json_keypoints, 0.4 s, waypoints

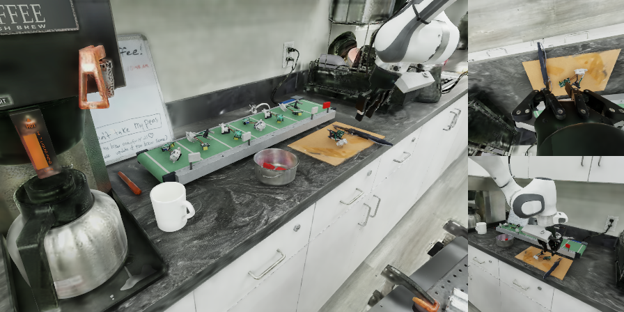R 545 -174 96, 25 -1 -97, -1 100 -2, 46. Camera 46 625 425, 75 -45 -49, -52 -86 -1
{"arm": {"points": [515.0, -172.2, 212.5, 544.8, -206.8, 96.7, 544.4, -140.9, 95.7]}}

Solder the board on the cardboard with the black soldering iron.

{"arm": {"points": [541.7, -209.1, 196.6, 574.0, -237.5, 79.8, 563.0, -172.1, 79.7]}}
